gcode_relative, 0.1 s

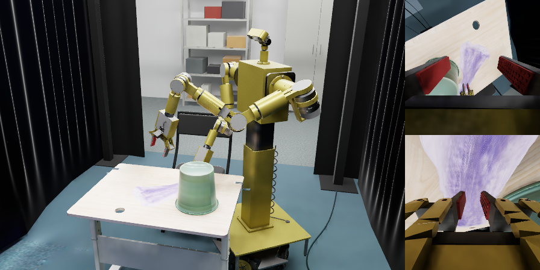R 427 36 28, 50 20 -84, -26 96 8, 27. L 645 205 310, 21 -29 -93, 45 -82 36, 81. Camera 978 1745 959, -32 -88 -34, -94 34 0

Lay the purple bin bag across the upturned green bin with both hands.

T1 G91 G1 X1.6 Y-2.2 Z0.9 A-0.1 B-0.1 C0.7 S0.0
T2 G91 G1 X0.0 Y0.0 Z0.0 A0.0 B0.0 C0.0 S82.6
